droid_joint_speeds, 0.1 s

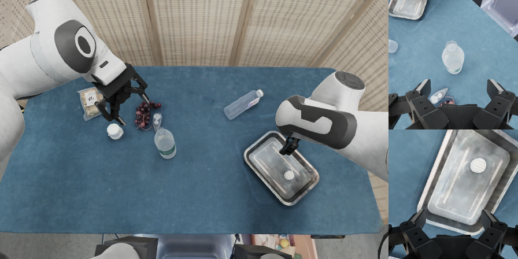R joints -10 6 3 -142 6 140 57, 435 -293 105, -13 9 -99, -90 41 16, 85. L joints 8 -4 -3 -127 -20 105 94, 441 207 269, -26 -36 -90, -81 59 0, 85. Camera 153 17 873, 37 2 -93, 6 -100 0

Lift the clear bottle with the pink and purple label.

[0.09, 0.21, 0.03, 0.37, 0.09, -0.11, 0.44, 0.00, -0.06, -0.34, -0.10, -0.13, 0.27, 0.18, -0.23, 0.00]
